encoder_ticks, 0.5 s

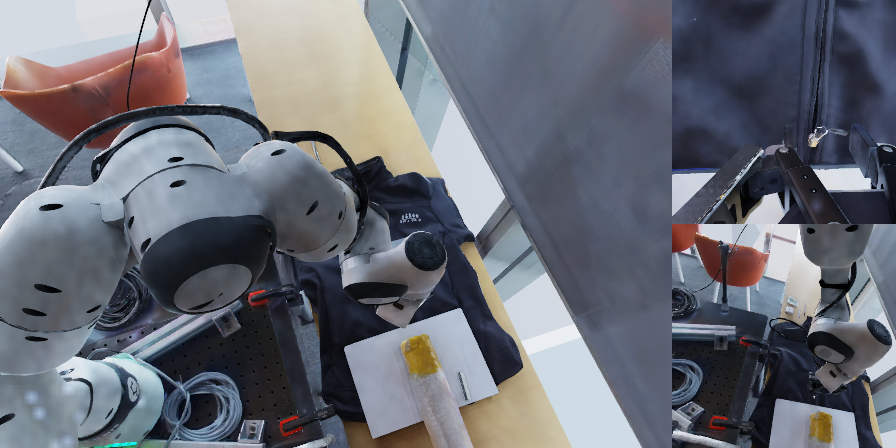R joints 21 47 -13 -114 24 158 79, 573 59 51, -1 0 -100, 100 0 -1, 43. Camera 370 -139 1020, 11 41 -90, 96 -26 0
2289,2581,1904,754,2324,3847,2949,43

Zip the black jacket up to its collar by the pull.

2287,2602,1905,777,2334,3847,2943,43
